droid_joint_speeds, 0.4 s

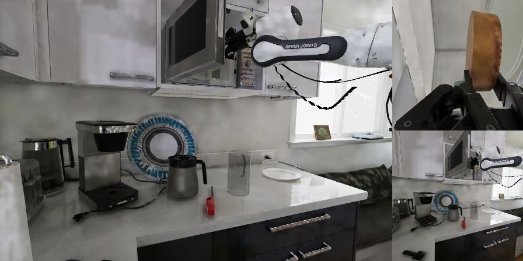R joints 4 16 21 -64 -21 165 -76, 750 288 676, 94 33 -8, -8 -1 -100, 31. Camera -58 701 376, 93 -35 -8, -35 -94 1

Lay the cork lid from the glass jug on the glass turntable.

[0.14, 0.38, -0.08, 0.38, -0.06, 0.05, -0.03, 1.00]
